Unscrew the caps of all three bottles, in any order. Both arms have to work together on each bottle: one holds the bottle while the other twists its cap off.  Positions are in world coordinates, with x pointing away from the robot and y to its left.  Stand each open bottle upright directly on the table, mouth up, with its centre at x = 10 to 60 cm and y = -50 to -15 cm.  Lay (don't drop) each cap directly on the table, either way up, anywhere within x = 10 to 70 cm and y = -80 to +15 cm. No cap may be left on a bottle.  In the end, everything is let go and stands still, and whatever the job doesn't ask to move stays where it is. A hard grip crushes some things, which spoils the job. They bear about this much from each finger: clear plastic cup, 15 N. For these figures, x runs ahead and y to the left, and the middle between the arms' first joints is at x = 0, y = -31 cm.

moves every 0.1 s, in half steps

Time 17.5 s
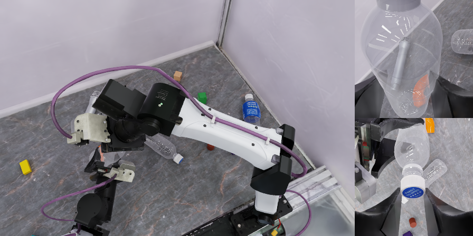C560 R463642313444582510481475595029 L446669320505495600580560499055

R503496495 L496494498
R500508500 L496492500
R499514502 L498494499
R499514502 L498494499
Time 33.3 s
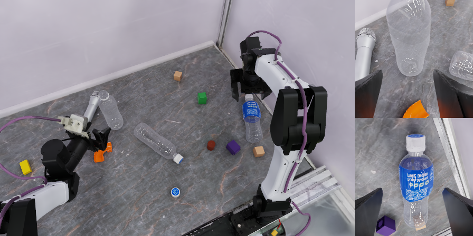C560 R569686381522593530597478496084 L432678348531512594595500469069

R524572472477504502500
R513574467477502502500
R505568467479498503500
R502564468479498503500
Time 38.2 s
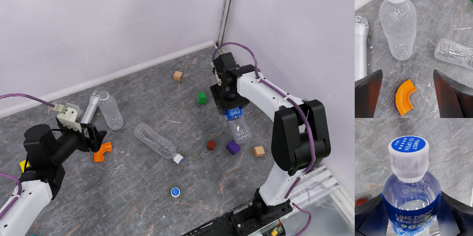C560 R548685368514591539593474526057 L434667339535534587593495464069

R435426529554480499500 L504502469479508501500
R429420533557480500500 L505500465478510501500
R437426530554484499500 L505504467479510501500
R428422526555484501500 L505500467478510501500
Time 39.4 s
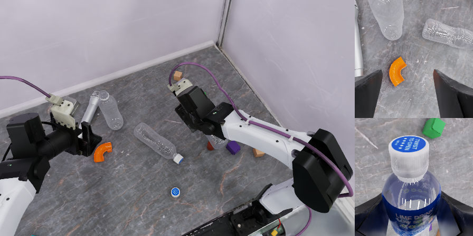C560 R516676356490569572578460549057 L434659330539553576591491460069

R420412496555486515500 L503502460478508499500
R420408491556488517500 L506500459479508497500
R425408491553490518500 L505500461479508497500
R424406484552488520500 L505498461479508497500
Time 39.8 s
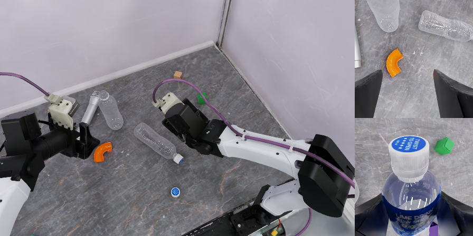C560 R505673350479558579570453553057 L434656326539558572591489460069

R423404480552488522500 L505498461479510497500
R425406476551490524500 L505500461479510497500
R424406469549488527500 L506500459479510497500
R426406465548490529500 L507500457478508496500
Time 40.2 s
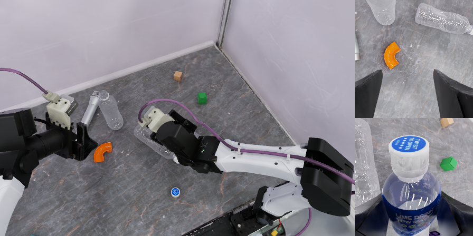C560 R496671343469548582564447556057 L434654323540562568590487459069

R426406461545490530500 L508500455478508496500
R446410479537498530500 L506506463480508495500
R444414478534498531500 L509506462480508495500
R442424473532496531500 L508504460478508494500
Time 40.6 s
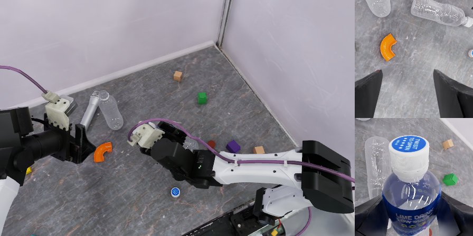C560 R486666335457535583560442556057 L434651318540567563590485458069

R432432457535492530500 L510498456478510494500
R442442464527494526500 L510502465480508495500
R442444468524496529500 L512506459478510494500
R439442469522496533500 L515506454474510494500
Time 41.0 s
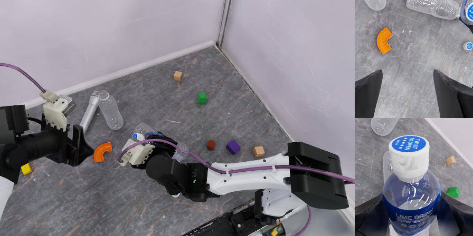C560 R478666327448528580555439557057 L434648315541569559589484457069

R427446459524492533500 L515502450471510495500
R442450464520494532500 L514508460476510495500
R440456467518494533500 L517514455471510495500
R438456473517496534500 L519520449467512495500
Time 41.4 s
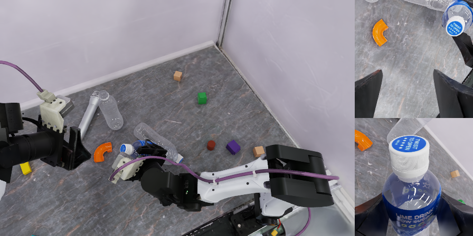C560 R469667321439520577552436557057 L435644310542573554588482456069

R421462465518492537500 L520514443465512495500
R435460469515494534500 L518518458469510494500
R435452474513494539500 L521530459467510495500
R437440479511494543500 L526536464469510496500
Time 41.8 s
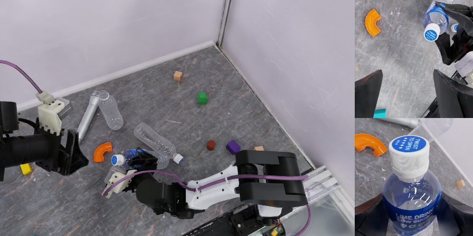C560 R462673317434515574548433557057 L436641305543577548587479456069

R432444479508492544500 L526538468469510496500
R434448476508492539500 L523536471473510496500
R443438480506494538500 L516532479475508497500
R452428484505496540500 L518540486479506497500
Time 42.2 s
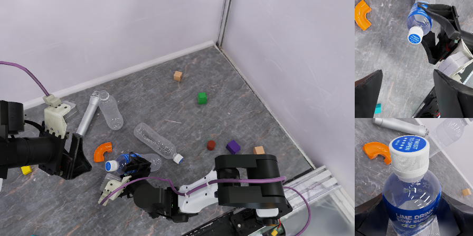C560 R456677314430511571547433557057 L438642302544579542586476454069

R459426488504498539500 L519544493481506498500
R465430490503500537500 L520550496481504498500
R468436489502500534500 L518554500481502498500
R468438489503500532500 L515558501481502498500
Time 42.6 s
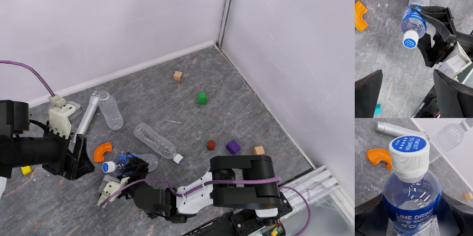C560 R454676313428508569548433557057 L440642301545579541585476453069

R469438490501500531500 L515560501481500498500
R469438490501500531500 L516560503481500498500
R471436491501502531500 L513556500481500498500
R473436492501502531500 L511550501484500497500
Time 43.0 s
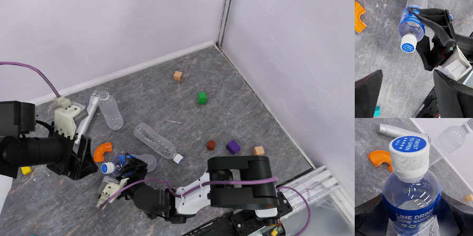C560 R453677313428508569547433558057 L442644302545580540585476452069

R475438493502502529500 L507548499484500497500
R477436493502502529500 L506546496482500496500
R478436494500502529500 L507544494481500498500
R478438494500504529500 L507544494481500498500
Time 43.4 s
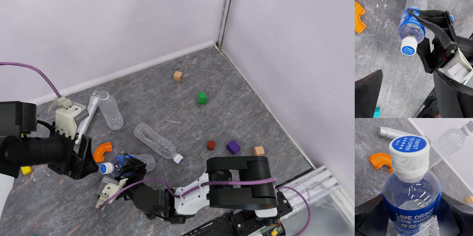C560 R452675313427506568549434558057 L442646302545580539585476453069

R482442496501504527500 L507540494484500497500
R490456498499504522500 L505530494487500499500
R499476502500504513500 L503512495494500499500
R505490504499504506500
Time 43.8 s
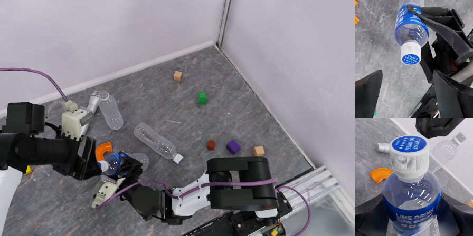C560 R450669312427498569555439557057 L442651302546582534585472455069

R503496504 L501496498
L500496500
L500496500
L501496498
L500496500
L500496500
L500496500
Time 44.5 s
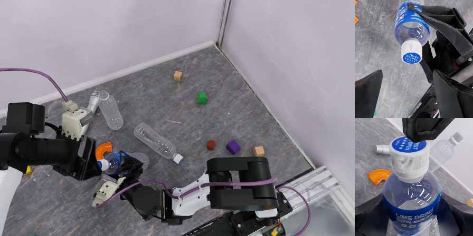C560 R450668312428498570557440557057 L442651302546582534585472455069

L500496500
L499496502
L501496503
L501496503
L501496503
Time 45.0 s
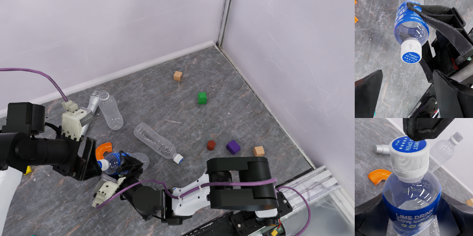C560 R450669312428498570557440557057 L442651301546582533584472455069

hold
hold
hold
hold
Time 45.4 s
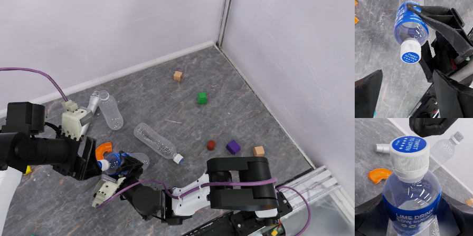C560 R450669312428498570556440556057 L443650302546582534584472454069

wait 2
L505510503504504502500
L512520503505508503500
L515530505507512503500
L514538502508512506500
L510536502510512507500
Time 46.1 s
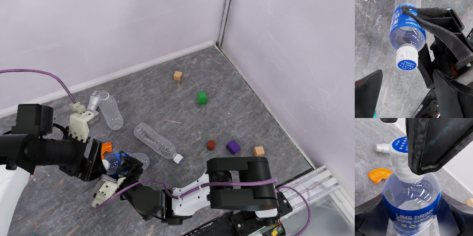C560 R450669312428498570556440556057 L445654302547582532583472451069

L507528503512512508500
L505518504513512506500
L501508503513508506500
L497504501511506505500
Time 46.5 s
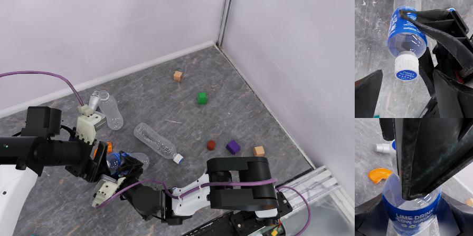C560 R450669312428498570556440556057 L447657303547582532581475447069

L495502497509504504500
L494500495507504503500
L494500493505502504500
L495500491505502504500
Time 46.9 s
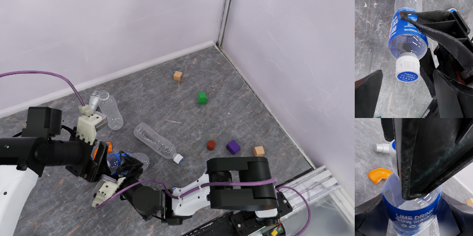C560 R450669312428498570556440557057 L447657303547582533581476446069

L494500493
L498500495
hold
L501504498
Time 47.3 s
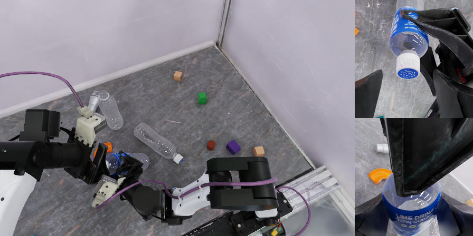C560 R450669312428498569556440557057 L446657303545582535581479445069

L501504498
L501504498
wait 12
L501502498498500499495
L501502498498500499495
L500502500498500499489
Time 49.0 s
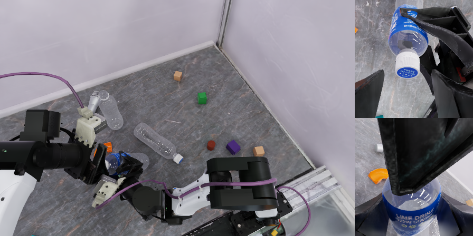C560 R450669312428498569556440557057 L446657302545582534581478445063

L501500503501500498489
L501500503501500498489
L501500503501500498489
L500498504503500499489
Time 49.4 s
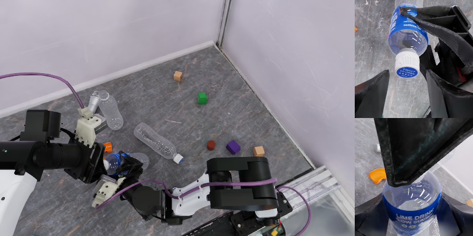C560 R450669312428498569556440557057 L446657302545583534581478445050

L500498504503500499489
L500498504503500499489
L500498504503500499489
L500498504503500499489
